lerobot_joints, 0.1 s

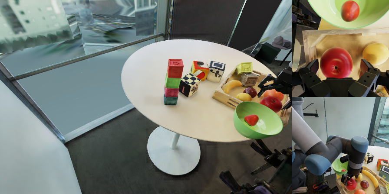R joints -228 -88 131 -129 -88 -149, 365 -190 73, -1 8 -100, 98 19 0, 85. Camera 334 467 507, 57 -39 -72, -57 -82 0
{"j1.pos": -228.0, "j2.pos": -88.0, "j3.pos": 130.8, "j4.pos": -129.1, "j5.pos": -87.7, "j6.pos": -149.1, "grip.pos": 100}

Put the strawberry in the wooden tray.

{"j1.pos": -225.2, "j2.pos": -97.0, "j3.pos": 132.2, "j4.pos": -126.8, "j5.pos": -88.6, "j6.pos": -143.9, "grip.pos": 64}
